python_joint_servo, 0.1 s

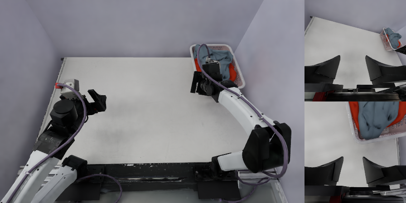R joints 12 82 61 -28 15 17, 367 -261 161, 69 -11 -72, -18 -98 -2, 67. L joints -21 34 35 -17 -12 -23, 262 230 249, 96 -13 -25, -5 -95 31, 88. Camera -124 5 858, 52 -3 -85, -2 -100 2
right.servo_j([0.208, 1.430, 1.067, -0.482, 0.254, 0.296])
right.gripper.move(0.067)
left.servo_j([-0.361, 0.595, 0.613, -0.289, -0.217, -0.396])
left.gripper.move(0.088)

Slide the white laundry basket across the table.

right.servo_j([0.231, 1.682, 1.344, -0.650, 0.359, 0.171])
right.gripper.move(0.055)
